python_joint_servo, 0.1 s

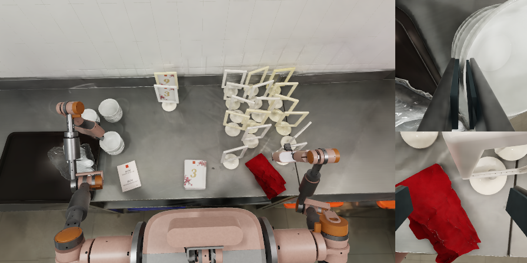R joints 121 -73 -80 -122 22 136 1, 374 -405 168, 31 2 -95, 3 -100 -1, 78. L joints -127 -73 93 -81 -31 121 12, 522 506 114, -8 -20 -98, -33 -92 22, 5. Camera 46 15 1277, 39 -1 -92, -4 -100 0
right.servo_j([2.105, -1.283, -1.396, -2.130, 0.375, 2.367, 0.012])
right.gripper.move(0.078)
left.servo_j([-2.215, -1.281, 1.625, -1.417, -0.534, 2.118, 0.218])
left.gripper.move(0.005)

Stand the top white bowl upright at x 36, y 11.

left.servo_j([-2.261, -1.282, 1.622, -1.430, -0.545, 2.168, 0.199])
left.gripper.move(0.000)
